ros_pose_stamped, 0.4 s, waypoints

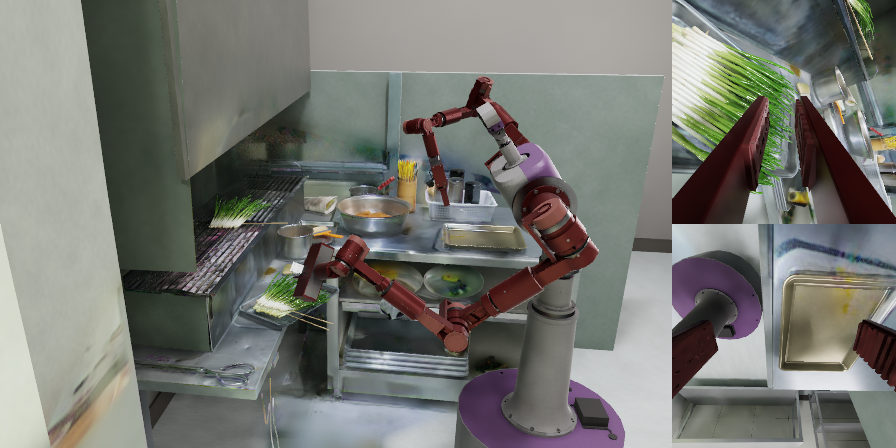R 338 -413 207, -30 -1 -95, 2 -100 1, 92. L 809 189 139, 49 -76 -43, -26 -60 76, 16. Base. Camera 522 1796 897, 10 -93 -34, -99 -11 0
right_pose: {position: {x: 0.3384, y: -0.4129, z: 0.2066}, orientation: {x: 0.988, y: 0.011, z: -0.151, w: 0.005}}
right_gripper: {position: 0.0920}
left_pose: {position: {x: 0.8087, y: 0.1888, z: 0.1386}, orientation: {x: 0.846, y: 0.002, z: 0.291, w: 0.447}}
left_gripper: {position: 0.0156}
base: {forward: 0.0000, left: 0.0000, turn_left: 0.000}

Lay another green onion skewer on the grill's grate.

right_pose: {position: {x: 0.3385, y: -0.4128, z: 0.2068}, orientation: {x: 0.989, y: 0.011, z: -0.150, w: 0.004}}
left_pose: {position: {x: 0.7360, y: 0.3045, z: 0.0659}, orientation: {x: 0.850, y: -0.033, z: 0.297, w: 0.433}}
left_gripper: {position: 0.0160}
